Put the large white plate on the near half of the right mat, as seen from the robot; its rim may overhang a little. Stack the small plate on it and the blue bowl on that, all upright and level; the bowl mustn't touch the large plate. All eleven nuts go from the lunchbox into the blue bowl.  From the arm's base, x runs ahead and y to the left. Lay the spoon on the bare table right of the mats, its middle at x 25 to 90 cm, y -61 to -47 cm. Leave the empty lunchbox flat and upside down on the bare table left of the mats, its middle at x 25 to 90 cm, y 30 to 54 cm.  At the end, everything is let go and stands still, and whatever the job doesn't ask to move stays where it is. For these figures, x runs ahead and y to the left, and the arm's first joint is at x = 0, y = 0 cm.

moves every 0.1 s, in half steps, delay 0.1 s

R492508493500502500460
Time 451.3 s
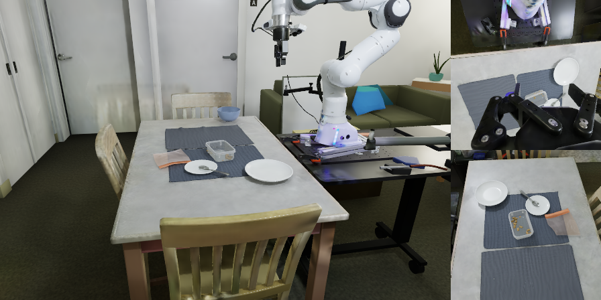C522 R566550617503598480508480402088e683491625

R485516483502504501460
R462538461503510499460
R441556437504516500465
R419580411505524498475
R406596397508528497485
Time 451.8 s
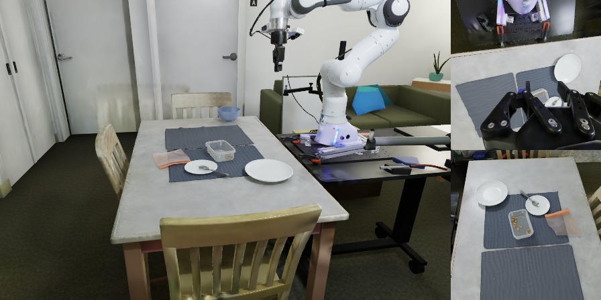C522 R560557610501598482503482402045e678487624

R398606390509530495495
R394610388509532495500
R390610389509532495500
R390610389507532494500
R386608387507532494500
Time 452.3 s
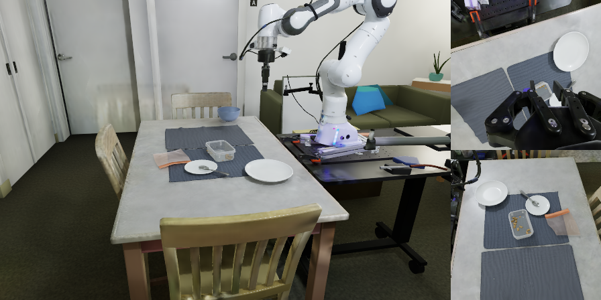C522 R543577590498599488484488402040e656477619

R382606386507532494500
R379606382507532494500
R376608379505534493500
R376610379506534496500
R373610382508532497500
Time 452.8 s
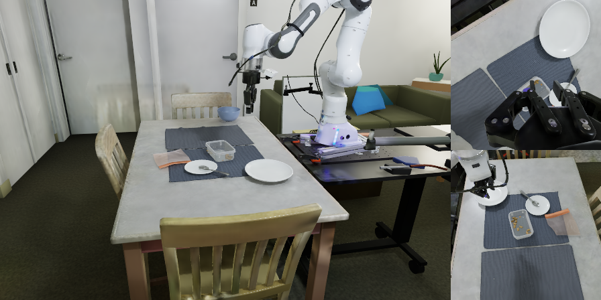C522 R526594572498600492467492406040e628474611

R373612382508532497500
R373612382508532497500
R375610383508532497500
R376610385508532497500
R386596398507528499500
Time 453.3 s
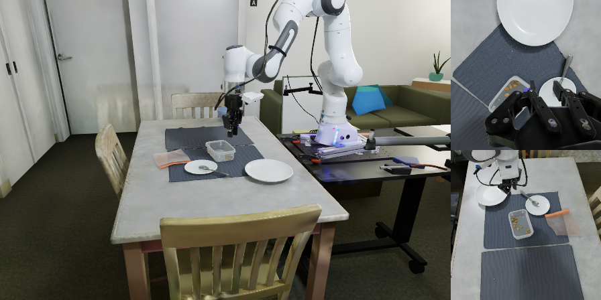C522 R507614551500600497450497414040e597483601

R397584413507524499500
R421560440507518499500
R440540461507514499500
R460518482504508500500
R473504493504506500500
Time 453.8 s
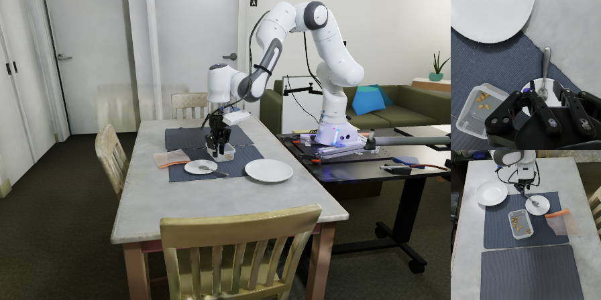C522 R494628537500600499440499420040e580497591

R484496502
R490492503
R494494504
R495494502
R495496502
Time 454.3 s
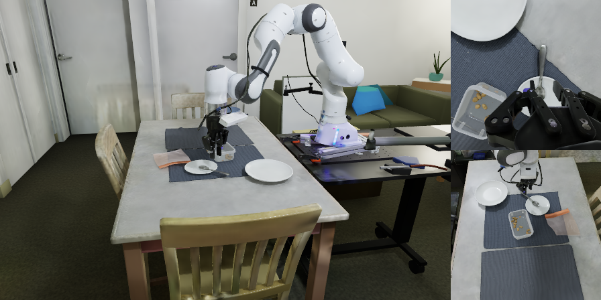C522 R492628537500600500438500421040e578499590

R497498501
hold
hold
hold
hold
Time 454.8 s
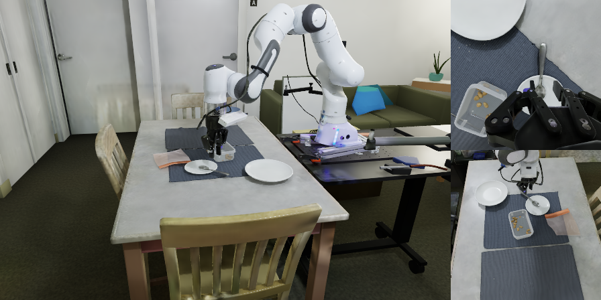C522 R491628537500600501438501422040e578499590

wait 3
R501508498
R502516494
R507536488
R510556480
R507566477
R503572477
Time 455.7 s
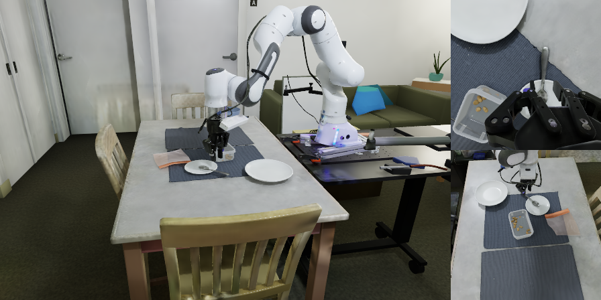C522 R493632536502600502438502421040e577501589

R497564481
R492554488
R490540492
R490530494
R490520494
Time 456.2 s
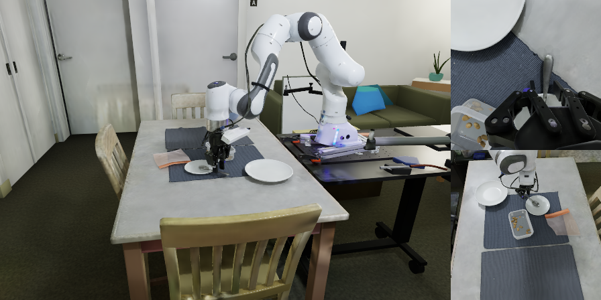C522 R495644534502600502438503421040e574506586

R490514494
R491508494
R491506494
R491504494
R491502494
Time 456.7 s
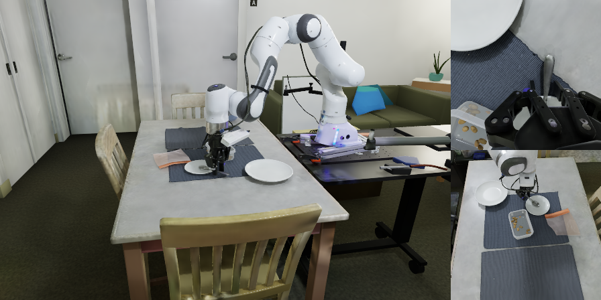C522 R494645534502600502438503421040e573508585

R493502495
R493502495
R494502498
R498502499
hold
hold
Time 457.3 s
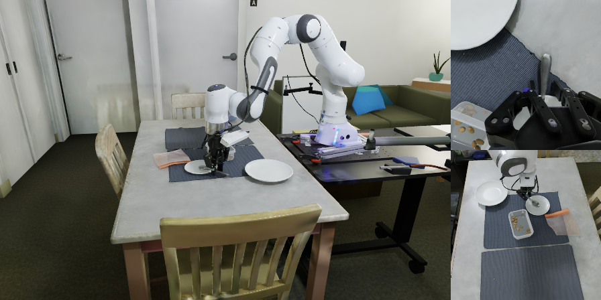C522 R493646533500600501438501422040e573508585

hold
hold
R504500501
R504500501
R504500501
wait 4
R499496502500500500460
R499496502500500500460
R499496502500500500464
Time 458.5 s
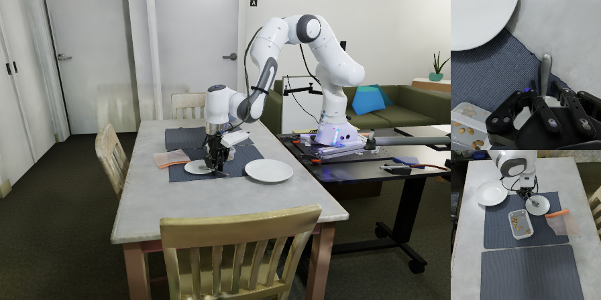C522 R493646533500600501438501422032e573508585

R502496501500500500474
R502496501500500500483
R502496501500500500490
R502496501500500500490
R502498501500500500490
hold
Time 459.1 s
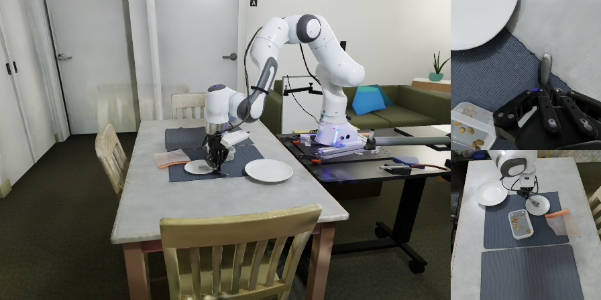C522 R493646533500600501438501422011e573508585

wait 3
R499492502
R499486502
R499466508
R501450513
R504440517
R507436520
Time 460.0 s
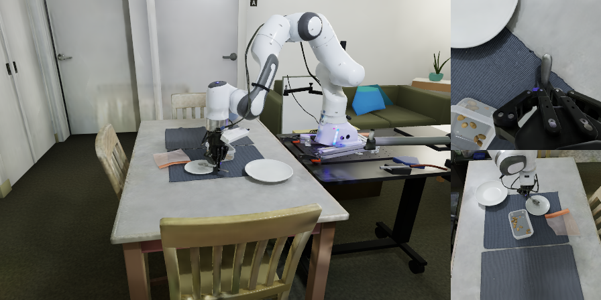C522 R492640534498600500438499422011e575505586

R510448519
R510462517
R511480511500498494490
R510492508500498494490
R509500504500498494490
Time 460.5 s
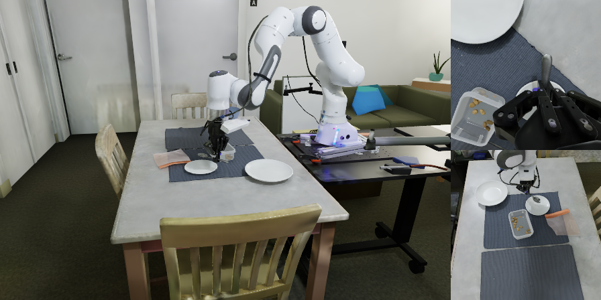C522 R492633536498600501437499422011e578500588

R507500503500498494490
R507500503500498494490
R506500502
hold
hold
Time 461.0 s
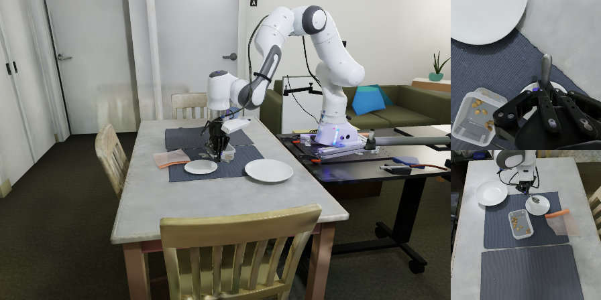C522 R494633537499600502437501422011e578500588

R497498497
R498498495
R498500495
R498500495
hold
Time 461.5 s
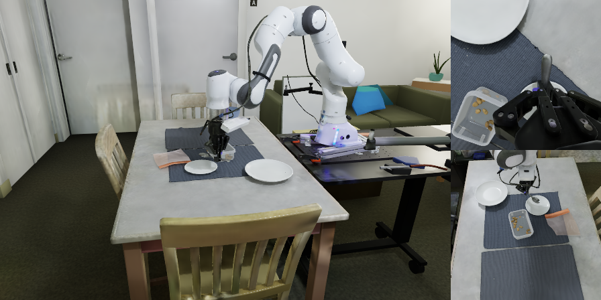C522 R494633537500600501438501422011e578500588

hold
R498504499
R500504500
R496486537500496500490
R492468572500494500490
R490464626500490500490
R492466665500488500490
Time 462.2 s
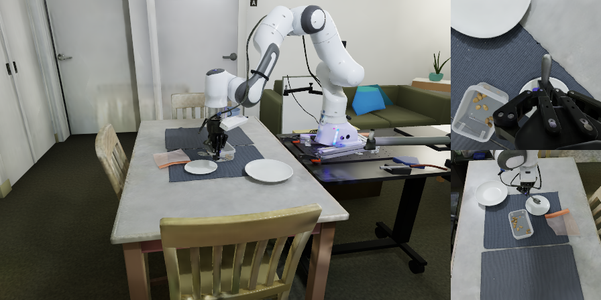C522 R491631543501600501440501420011e578499592

R499474689499486502490
R502484697499486502490
R504488694499486504490
R502492688500484504490
R499492683500484506490
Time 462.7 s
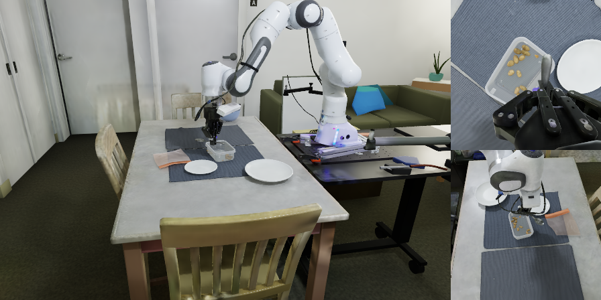C522 R488629576503600501447502415011e579494604

R496494682500484506490
R494494681500484506490
R494494681500484506490
R492494680500484506490
R490494679500484506490
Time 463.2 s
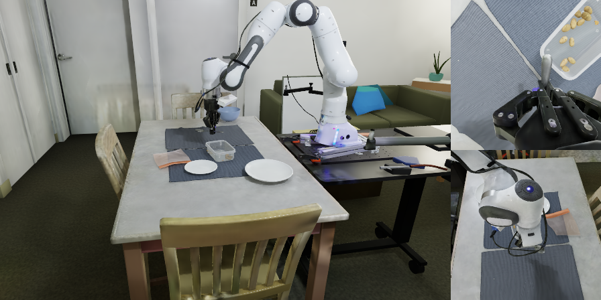C522 R486628616502600500456501410011e580492617

R484494679500484504490
R477494680502484505490
R474498682500484504490
R474504682501486503490
R472508683502486501490
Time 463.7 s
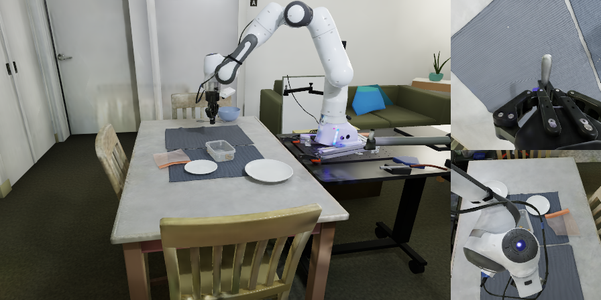C522 R485626652500600500465500406011e580494629

R469510684502484501490
R467512683500484500490
R466514685500484500490
R465530684502484501490
R463544682502484501490
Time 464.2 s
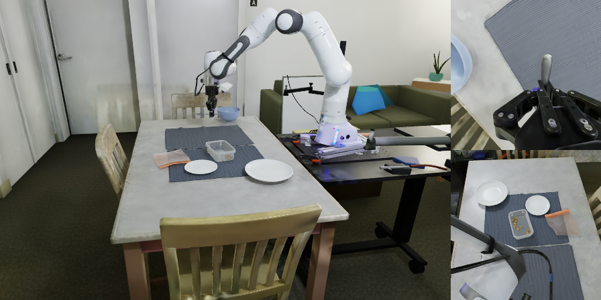C522 R483626687500600500474500403011e576504642

R463572671503484499490
R463592662503486499490
R463600623503488499490
R465600592504490501490
R468578552504494501490
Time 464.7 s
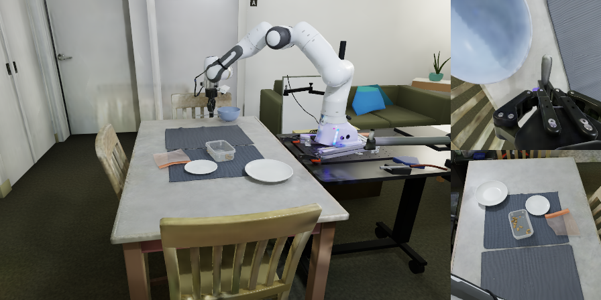C522 R481638712500600499481499402011e571519654

R471556525
R474528511
R479510509
R484502507
R487500506
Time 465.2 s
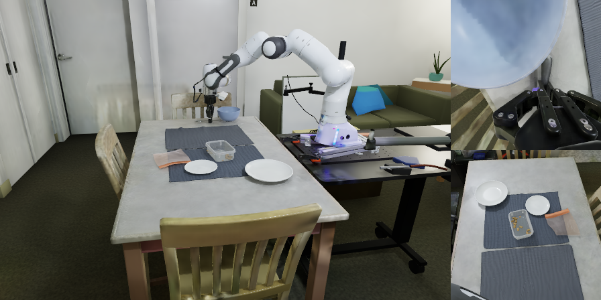C522 R479647716500600499483499401011e568530658

R490502503
R492504503
R493504501
R497504503
R498502506
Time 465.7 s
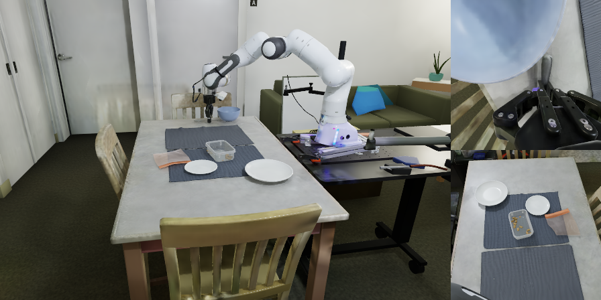C522 R477647716499600500484499401011e568530657

R500500506
R500500504
hold
hold
hold
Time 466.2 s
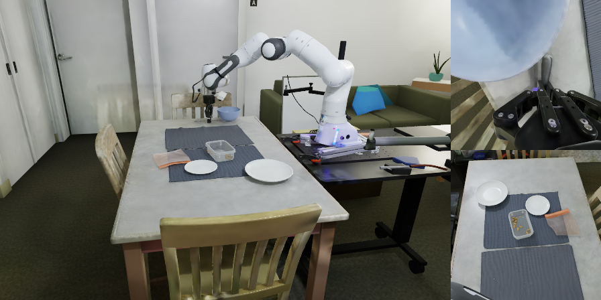C522 R477647717500600501484501401011e567531657

hold
R501498498500500500518
R500498500500500500518
R503480499500500500517
R503464497500500500508
R520452461494500500500
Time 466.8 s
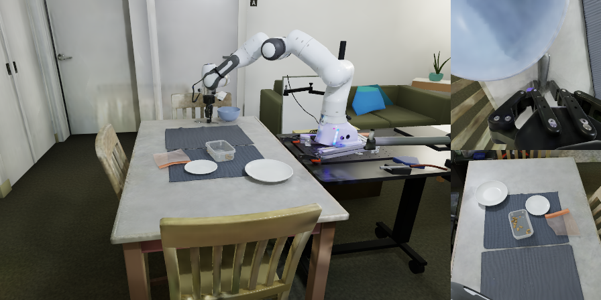C522 R477647717499600501484501401028e568530657

R540442421485498500500
R568452370477496499500
R589460333468494500500
R603468313465492501500
R612474308466492504500
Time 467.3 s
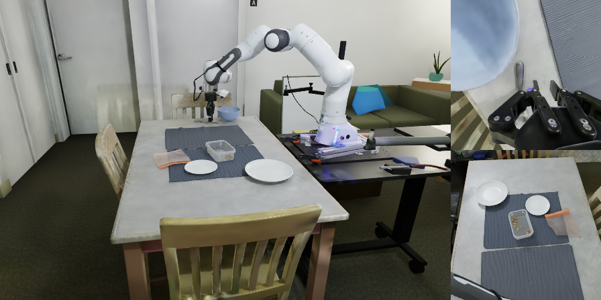C522 R482641699500599487484488402028e572518654

R616474309468492504500
R619474311468492504500
R619474313469492507500
R615474316469492507500
R616474320471492508500
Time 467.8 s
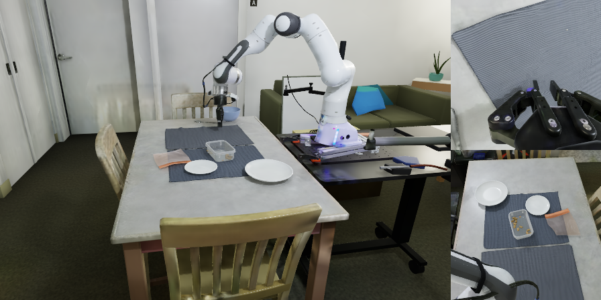C522 R498639664499594465487465407028e581502649

R614474324472492506500
R613474328474492507500
R610476329474492507500
R609478331475492507500
R610478333475492507500
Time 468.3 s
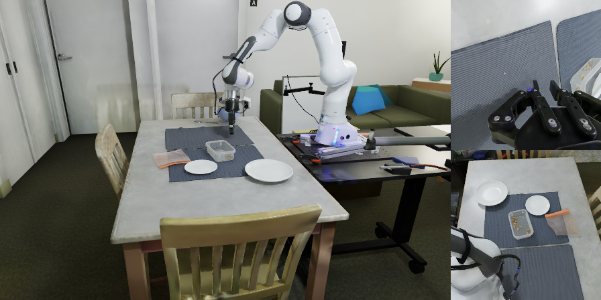C522 R512637634499584446491446416028e587494644

R610480335476492506500
R610482340476492506500
R609482341476492506500
R609484343476492506500
R607484347476492506500
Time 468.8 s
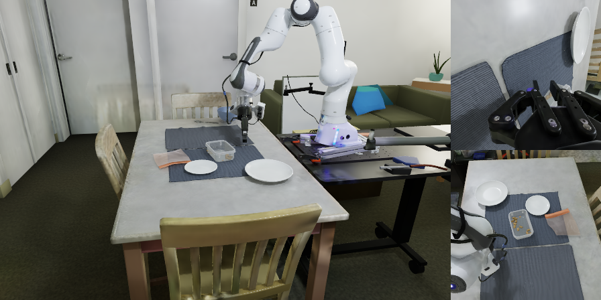C522 R528635600499571430495430429028e591489639

R604484350476492506500
R593486371481494505500
R584488389483494504500
R564490420488494504500
R550492445492494503500
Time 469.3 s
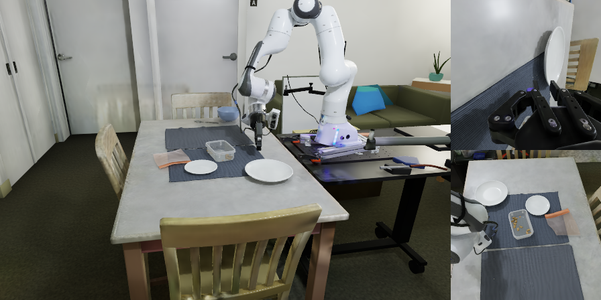C522 R543632572499558419498419442028e590488635

R535494471494496504500
R527496487
R522498494
R521498496
R520498497
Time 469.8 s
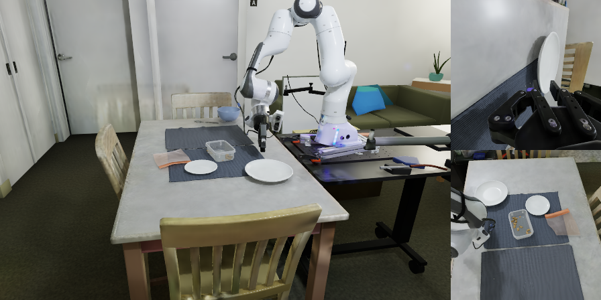C522 R545632568499556417499417444028e590488634

R518498499
R513498501
R506496502
R501496503
hold
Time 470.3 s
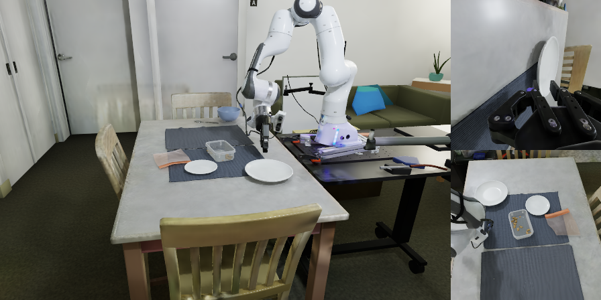C522 R547632568500556417500417444028e590488635

hold
hold
hold
hold
hold
hold
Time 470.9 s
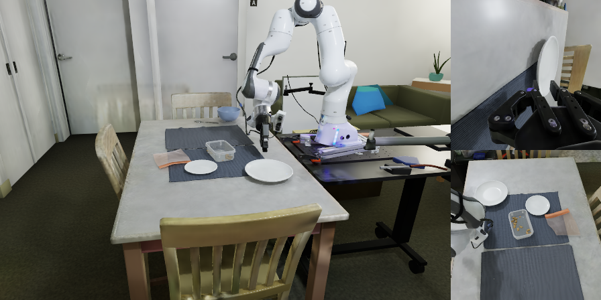C522 R547632568499556417501417444028e591487634

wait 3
R499508491
R499516482
R499532465
R499546450
R496554445
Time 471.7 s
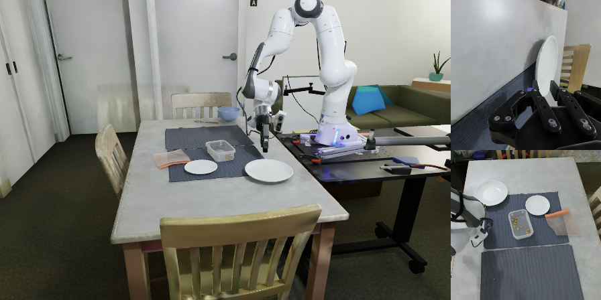C522 R547632566499556417500417444028e590488634

R492554445
R490548451
R487542456
R487538462
R489534468
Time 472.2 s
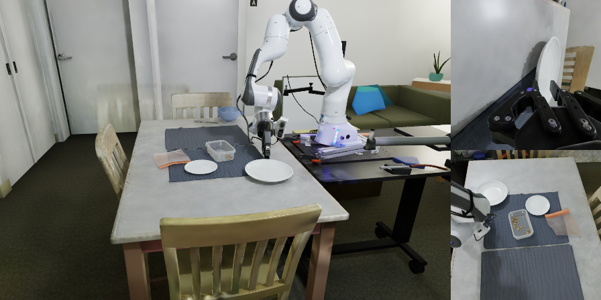C522 R548637557500555417500417445028e583493634

R490530477
R490528483
R491524490
R490522492
R491522494
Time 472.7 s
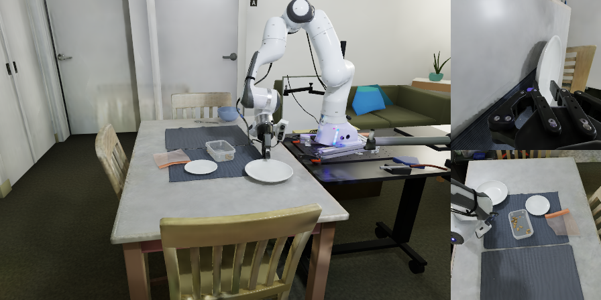C522 R548638554500555417500417445028e580495634

R491522494
R493522495
R493518495
R497514497
R496508499
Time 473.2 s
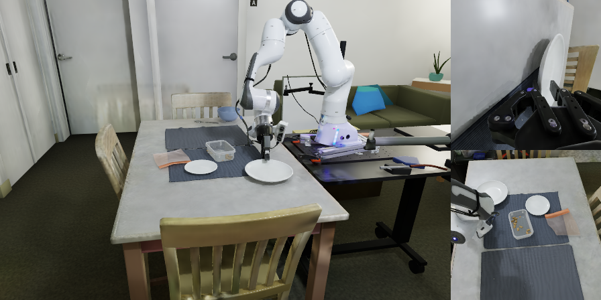C522 R547641553500556417500417444028e579497634

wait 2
R501498503
R501498503
R503498503
R503498503
R503498503
R503498503
R503498503
R503498503
R503498503
R503496503
R504496501501498498472
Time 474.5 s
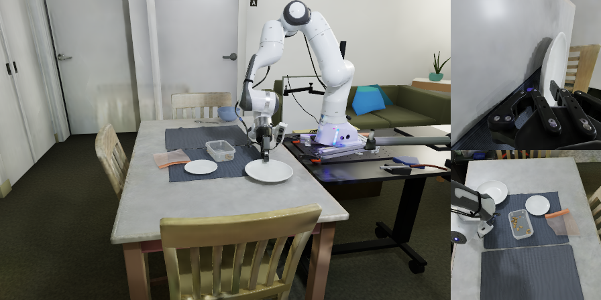C522 R547641553499556417500417444028e578498635

R502496501501498498472
R503496499501498498475
R503498499501498498485
R503498497499500497495
R503498497499500497495
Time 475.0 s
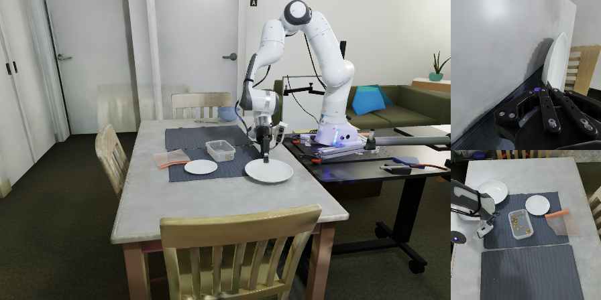C522 R547641553499557418501418443006e578497634

R503498497499500497495
hold
hold
hold
hold
